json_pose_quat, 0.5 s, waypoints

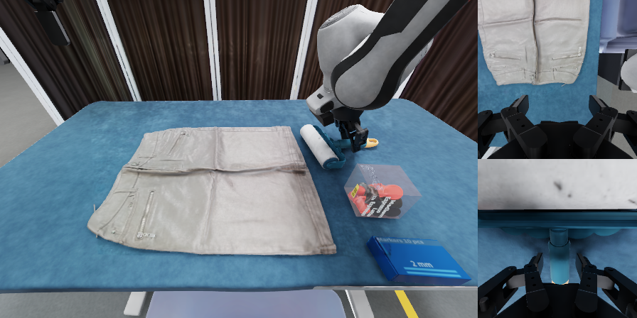R 549 -312 23, 4 -43 -90, 99 16 -3, 47. L 331 253 310, 0 1 -100, -100 -3 0, 85. Camera 84 -10 361, 74 4 -67, 5 -100 -1
{"right": {"position": [0.549, -0.312, 0.023], "rotation": [0.155, 0.630, 0.745, -0.155], "gripper": 0.047}, "left": {"position": [0.331, 0.253, 0.310], "rotation": [0.003, -0.716, 0.698, 0.004], "gripper": 0.085}}

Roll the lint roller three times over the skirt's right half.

{"right": {"position": [0.550, -0.307, 0.044], "rotation": [0.154, 0.632, 0.744, -0.155], "gripper": 0.060}}
